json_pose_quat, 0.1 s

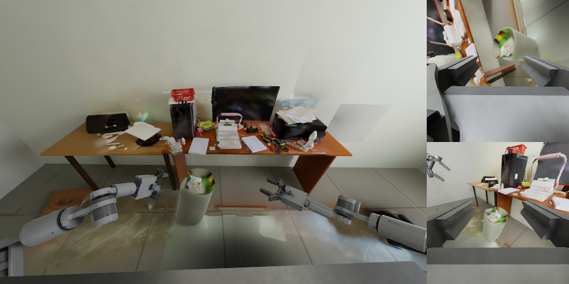R 594 -309 146, 66 73 -18, 75 -67 0, 74. L 599 251 176, 64 -29 -71, -64 30 -70, 74. Base. Camera 97 1 845, 79 -3 -61, -3 -100 1
{"right": {"position": [0.594, -0.309, 0.146], "rotation": [0.262, -0.699, -0.314, -0.587], "gripper": 0.074}, "left": {"position": [0.599, 0.251, 0.176], "rotation": [0.206, -0.498, 0.779, -0.321], "gripper": 0.074}, "base": [0.000, 0.000, 0.000]}

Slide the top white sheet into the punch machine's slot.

{"right": {"position": [0.595, -0.309, 0.146]}, "left": {"position": [0.599, 0.251, 0.177]}, "base": [0.008, -0.006, 0.004]}
